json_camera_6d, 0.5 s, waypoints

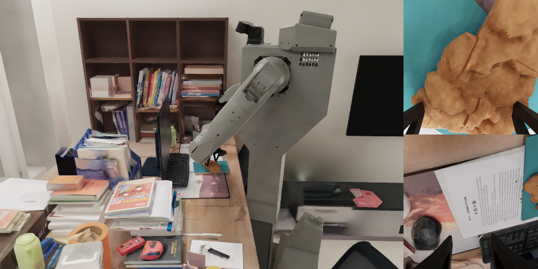R 98 -15 2035, -15 97 19, -13 17 -98, 40. L 59 172 1857, 1 93 35, -66 27 -70, 88. Camera 849, 0 -94 -34
{"right": {"position": [0.098, -0.015, 2.035], "rotation": [0.979, 0.172, -0.105, -0.135, 0.175, -0.975], "gripper": 0.040}, "left": {"position": [0.059, 0.172, 1.857], "rotation": [0.748, 0.231, -0.622, -0.663, 0.269, -0.698], "gripper": 0.088}}

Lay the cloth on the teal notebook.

{"right": {"position": [0.099, -0.015, 2.036], "rotation": [0.979, 0.174, -0.106, -0.137, 0.176, -0.975], "gripper": 0.039}, "left": {"position": [0.064, 0.104, 1.828], "rotation": [0.748, 0.227, -0.624, -0.664, 0.270, -0.697], "gripper": 0.090}}
